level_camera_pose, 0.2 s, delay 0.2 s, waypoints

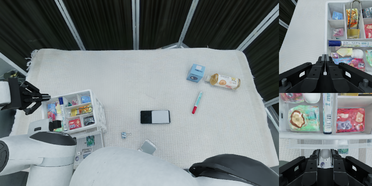R -292 675 38, 3 99 15, 97 -6 22, 22. L -378 588 207, 42 85 32, 23 25 -94, 1. Camera 851, 1 93 36, 100 -1 0
R427669260503599515597494522022 L405647302542585532523525406001

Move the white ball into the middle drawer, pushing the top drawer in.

R427674250488598515592505539000 L406648301543585531523523405000
